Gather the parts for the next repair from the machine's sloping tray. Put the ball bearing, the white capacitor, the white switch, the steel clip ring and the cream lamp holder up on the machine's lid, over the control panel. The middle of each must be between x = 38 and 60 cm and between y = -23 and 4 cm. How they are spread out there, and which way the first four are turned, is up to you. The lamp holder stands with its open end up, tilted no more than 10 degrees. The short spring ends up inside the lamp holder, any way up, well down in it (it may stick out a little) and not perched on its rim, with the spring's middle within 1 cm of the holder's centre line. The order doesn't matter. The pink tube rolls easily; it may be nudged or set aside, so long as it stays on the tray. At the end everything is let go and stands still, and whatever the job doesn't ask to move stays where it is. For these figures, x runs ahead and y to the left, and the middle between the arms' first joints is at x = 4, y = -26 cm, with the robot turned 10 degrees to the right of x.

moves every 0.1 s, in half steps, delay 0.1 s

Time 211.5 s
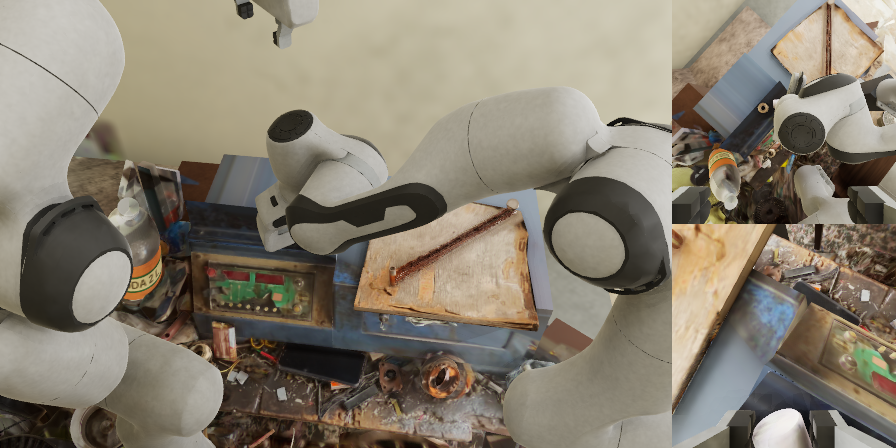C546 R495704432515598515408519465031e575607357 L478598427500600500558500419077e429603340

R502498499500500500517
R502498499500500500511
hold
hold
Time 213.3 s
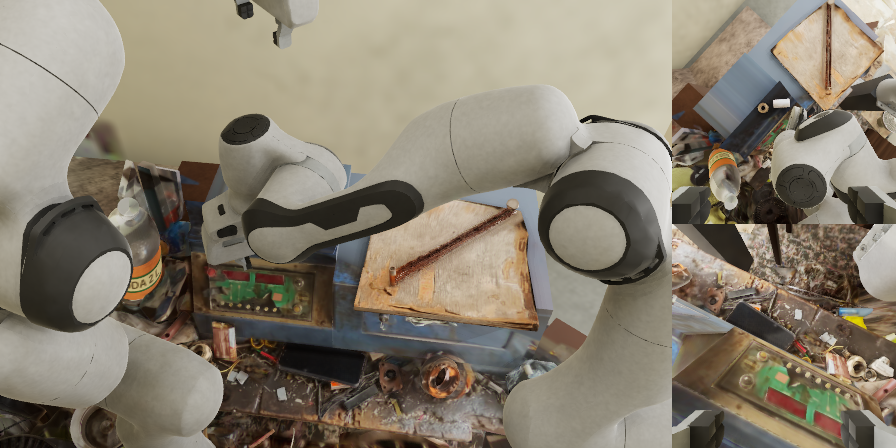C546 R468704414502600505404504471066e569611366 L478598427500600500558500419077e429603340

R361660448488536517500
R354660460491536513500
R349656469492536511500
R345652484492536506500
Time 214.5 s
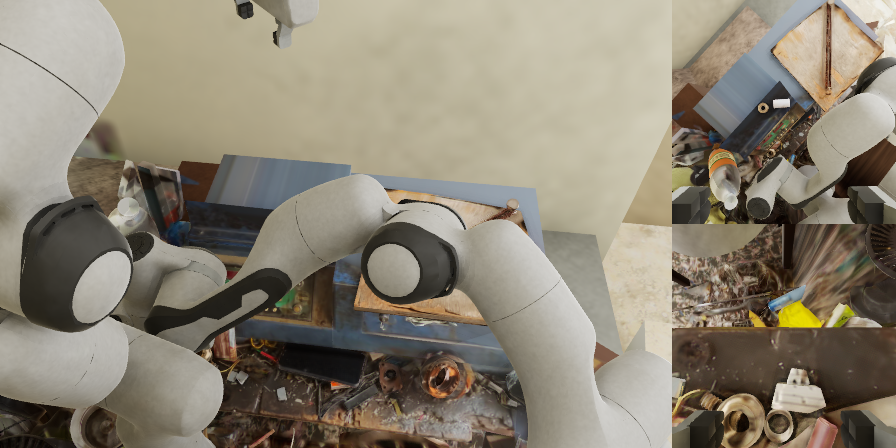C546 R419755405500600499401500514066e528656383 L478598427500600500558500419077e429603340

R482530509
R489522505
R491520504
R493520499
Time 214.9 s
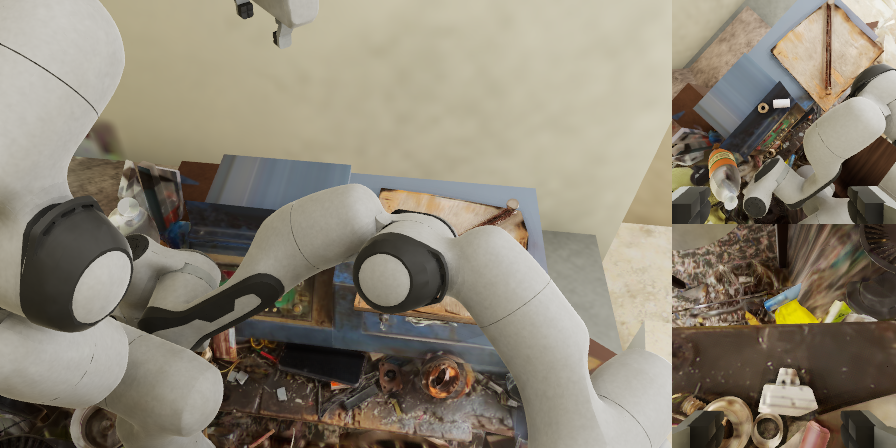C546 R417756406500600498401500516066e526660383 L478598427500600500558500419077e429603340

R493522499
R495520498
R496516500
R496508502
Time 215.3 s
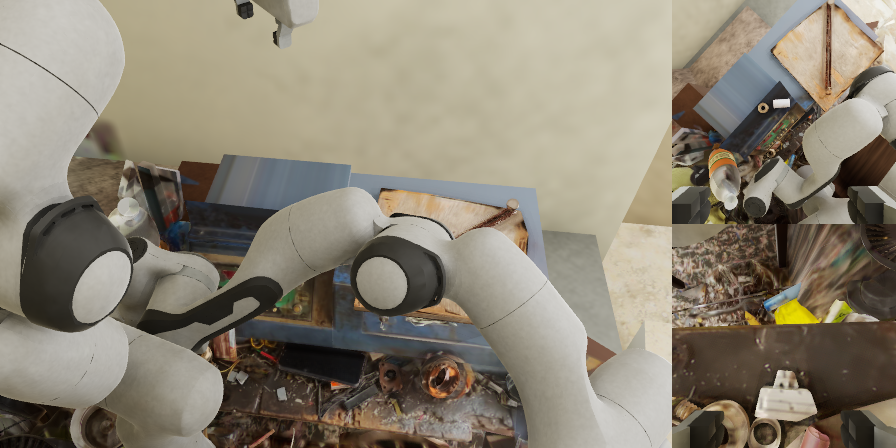C546 R417758406500600498401501516066e525662383 L478598427500600500558500419077e429603340

hold
R499496503
R501496502
R502496499
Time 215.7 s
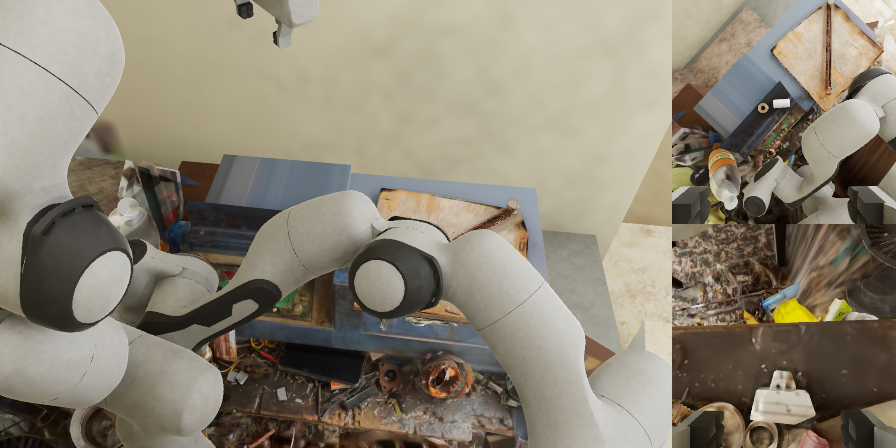C546 R416759406500600498401500516066e525663383 L478598427500600500558500419077e429603340

R504498498
R504498498
R504498498
R504498498
R504498498
R504498498
R497516499
R491532500
R489546501
R487554500
R487552502
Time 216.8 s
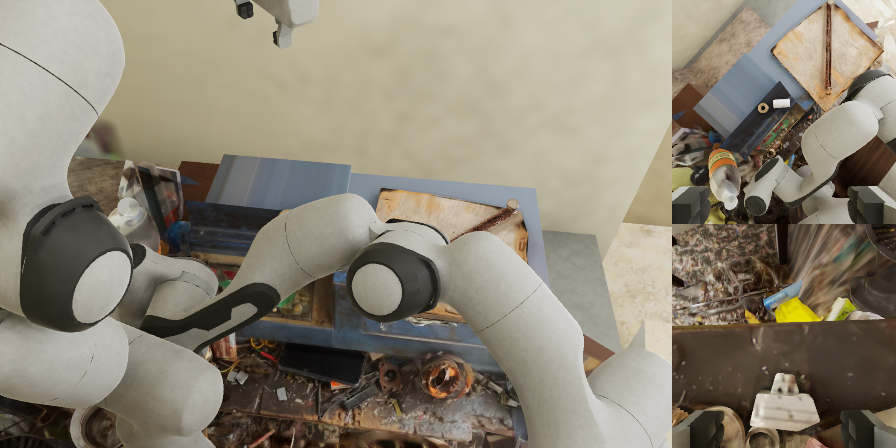C546 R416763406502600499401502516066e524665382 L478598427500600500558500419077e429603340

R487546504
R486540507
R484536508501500506500
R483530506501500506500
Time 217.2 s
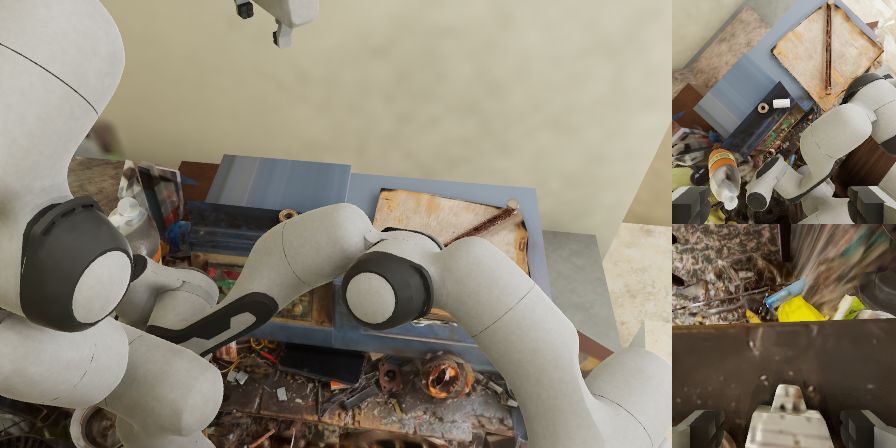C546 R417768406503600499401503516066e523668382 L478598427500600500558500419077e429603340

R485526505499500507500
R486520503499500507500
R490514503499500507500
R493512504
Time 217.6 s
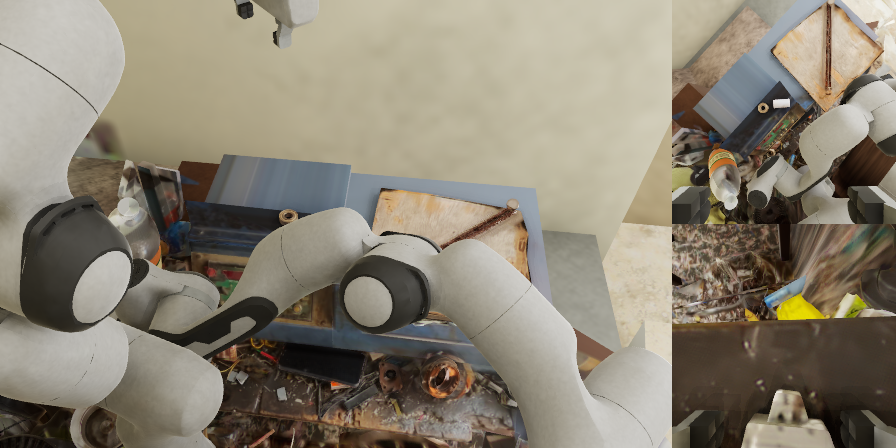C546 R417770405503600499401503516066e522670382 L478598427500600500558500419077e429603340

R495510503
R495510503
R496510500
R496508500
R496508500
R496510500
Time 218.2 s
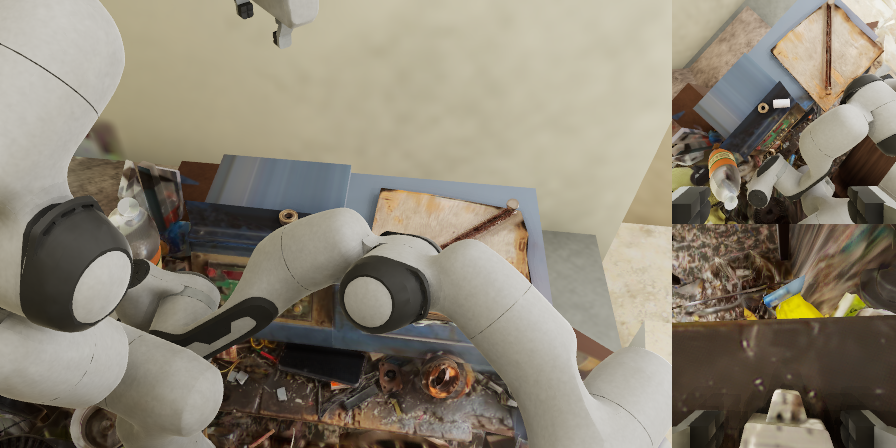C546 R416770406502600499401502516066e522670382 L478598427500600500558500419077e429603340

R498508501
R500506500
hold
hold
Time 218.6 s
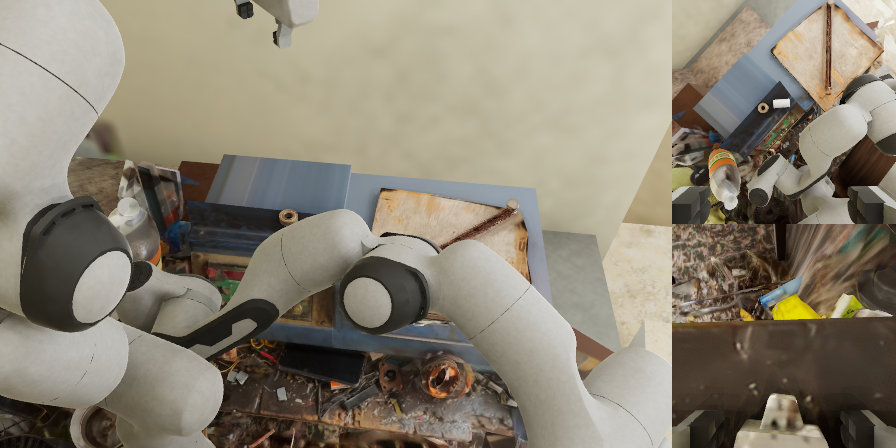C546 R416772405500600499401500516066e522671382 L478598427500600500558500419077e429603340

hold
hold
hold
hold
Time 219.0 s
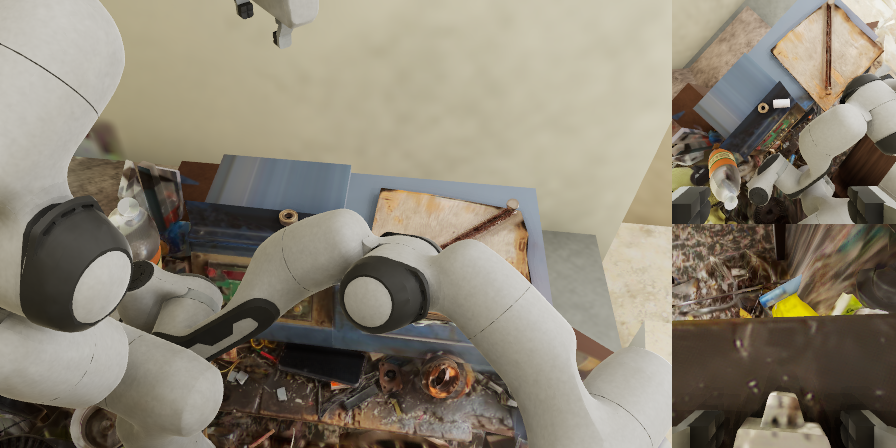C546 R416772406500600499401500516066e523671383 L478598427500600500558500419077e429603340

hold
R499498498499498498495
R499498498500500500495
R499498498500500500493
R500498500499500498493
R500498500499500498495
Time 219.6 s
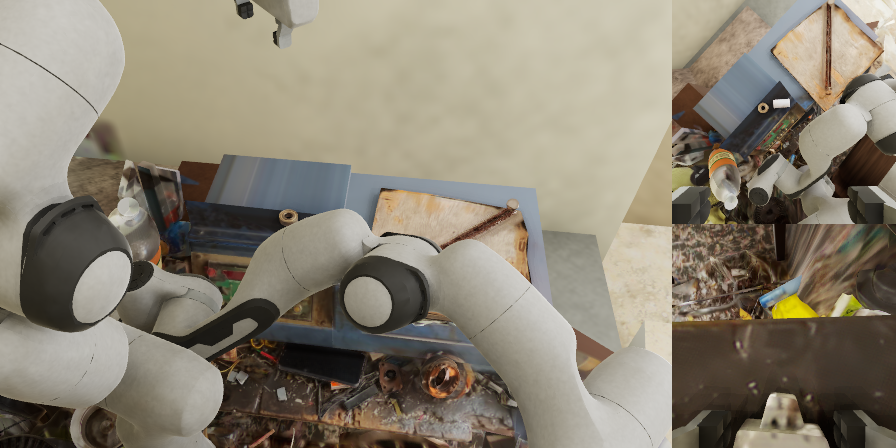C546 R416772406500600499401500516049e523671383 L478598427500600500558500419077e429603340

R501498502499500498493
R501500502499500498493
R501500502499500498493
R501500502499500498495
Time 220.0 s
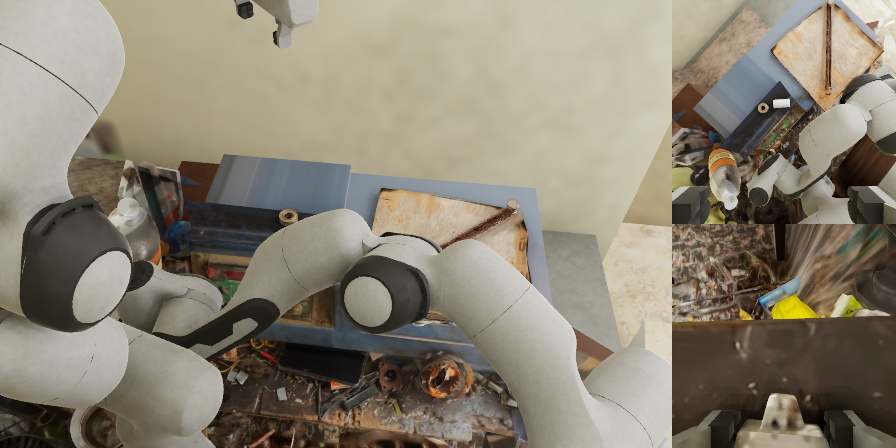C546 R416772406500600499401500516047e523671383 L478598427500600500558500419077e429603340

R500500500500500500495
R500500500500500500506
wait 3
R505480497497500499500
R511460495494500501500
R521428492492498502500
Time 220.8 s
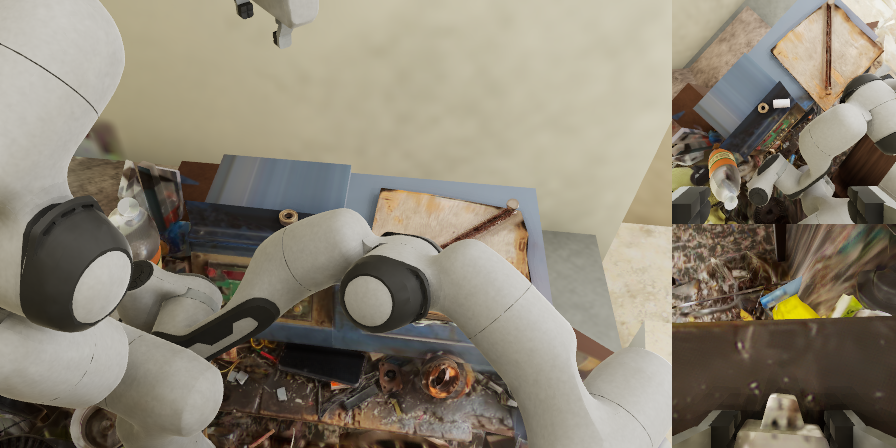C546 R416771406500600498401500516047e523670383 L478598427500600500558500419077e429603340

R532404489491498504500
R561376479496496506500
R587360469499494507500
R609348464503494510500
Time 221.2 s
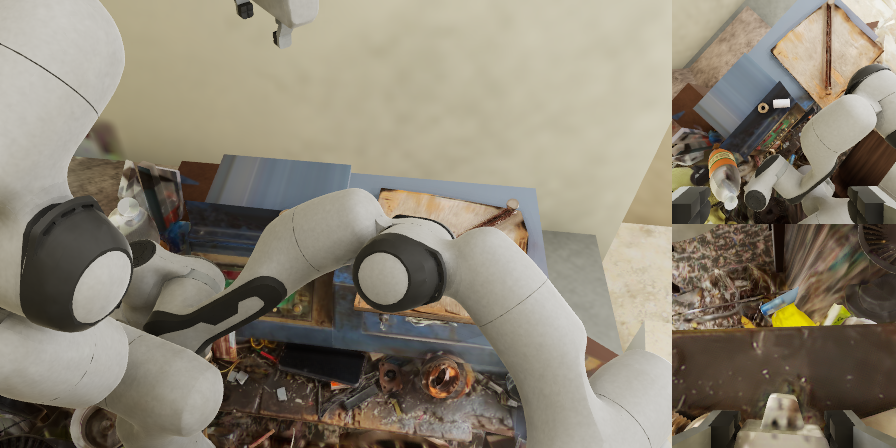C546 R418758405497600495401498516041e528660385 L478598427500600500558500419077e429603340

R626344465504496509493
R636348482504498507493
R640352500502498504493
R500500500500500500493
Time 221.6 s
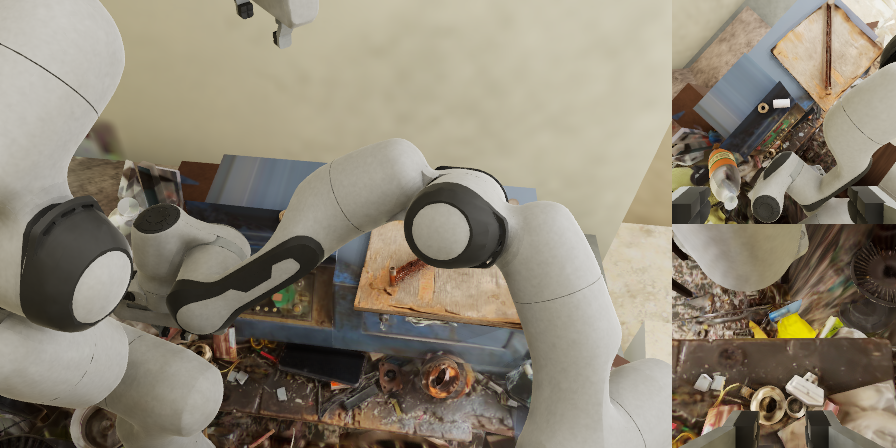C546 R430734403492600495401493513029e542640385 L478598427500600500558500419077e429603340

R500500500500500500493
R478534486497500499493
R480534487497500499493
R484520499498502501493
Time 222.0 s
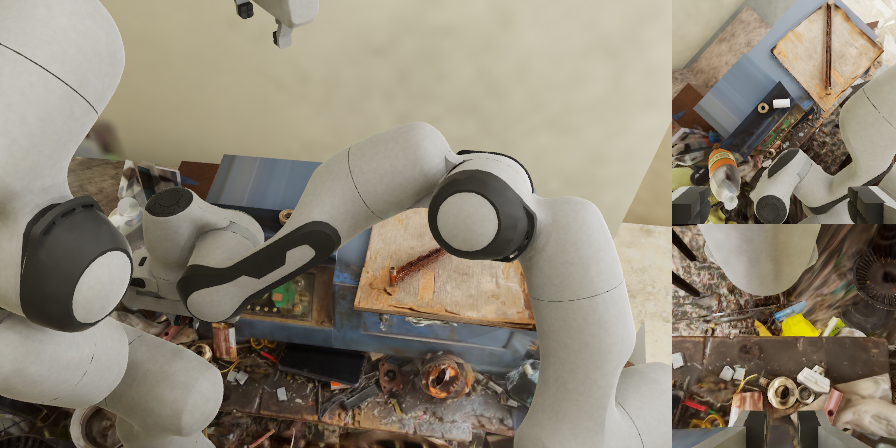C546 R433729402492600495401493512003e547633384 L478598427500600500558500419077e429603340

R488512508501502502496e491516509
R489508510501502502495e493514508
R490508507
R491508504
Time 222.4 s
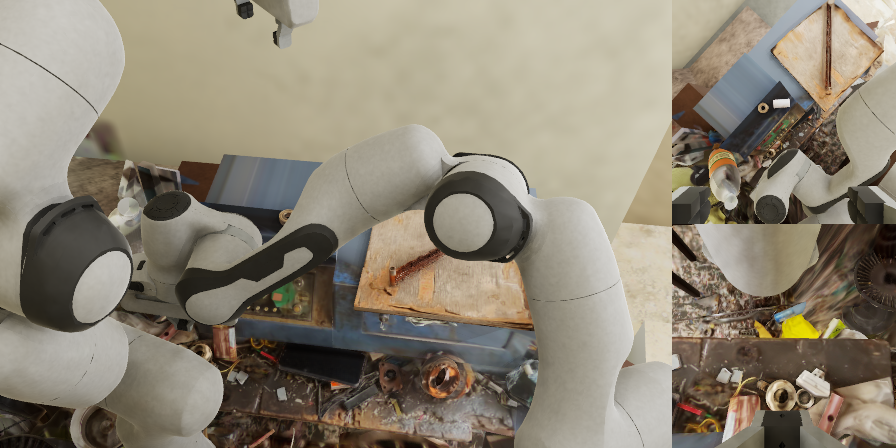C546 R433730403492600495401493512000e546634384 L478598427500600500558500419077e429603340

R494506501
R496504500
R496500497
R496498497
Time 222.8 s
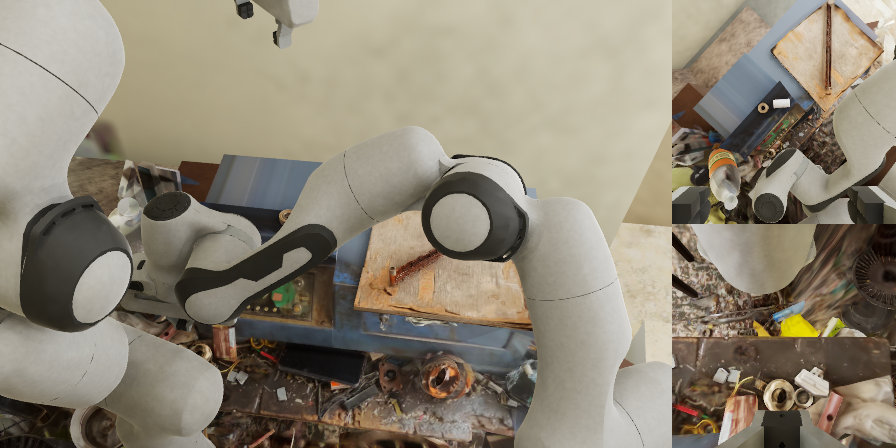C546 R432731403492600495401493513000e545635385 L478598427500600500558500419077e429603340

hold
hold
hold
hold
